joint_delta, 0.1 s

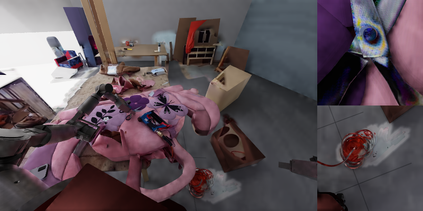R joints 141 -66 64 113 34 -119 -143, 406 -411 246, 50 0 -87, 0 -100 0, 74. L joints -124 -66 96 -68 -44 77 38, 553 483 116, 44 -30 -85, -55 -84 1, 73. Torso joints 375. Base. Head 23 41. Camera 51 30 723, 69 30 -66, 39 -92 0

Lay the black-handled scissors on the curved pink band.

L503495501508498490504460 B500500501
